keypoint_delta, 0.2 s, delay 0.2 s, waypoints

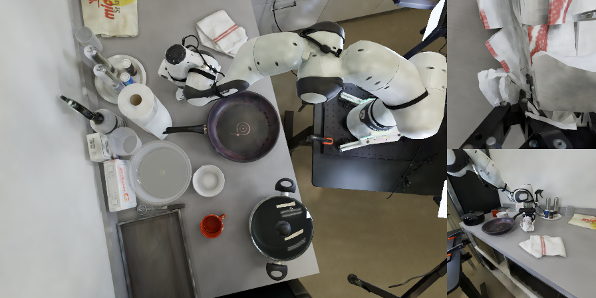R -160 1165 409, -2 100 0, 44 1 -90, 47. Camera 1185, 0 99 13, 100 0 0

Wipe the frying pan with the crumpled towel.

R506510497525500463486499542
